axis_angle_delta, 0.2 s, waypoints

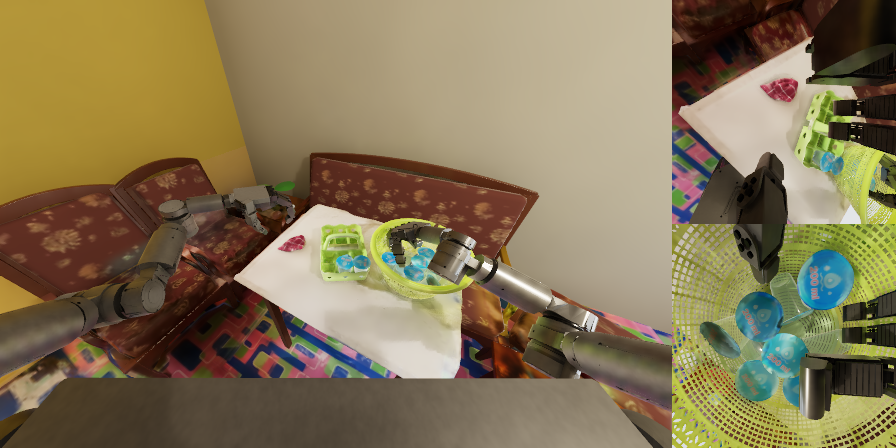R 543 -261 112, -38 -4 -93, -88 31 35, 98, tips -59 -41 149, -91 -153 147, -67 -172 144, -6 -90 64. L 587 220 234, -22 -14 -96, 78 -62 -9, 77, tips -58 70 138, -73 153 129, -53 184 130, -11 105 32. Base. Camera 55 -2 664, 78 0 -63, 0 -100 1

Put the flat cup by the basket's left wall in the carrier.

right position: -0.5 0.7 -1.0; rotation: 0.20 -0.96 -0.19 3.0; gripper: 9.9; index: 0.3 0.4 0.0; middle: 0.2 0.4 0.0; ring: 0.0 0.0 0.0
left position: 0.0 -0.1 0.0; gripper: 8.0; thumb: 0.0 0.0 0.0; index: 0.0 0.0 0.0; middle: 0.0 -0.1 0.0; ring: 0.0 0.0 0.0
base: 0.0 0.1 0.0
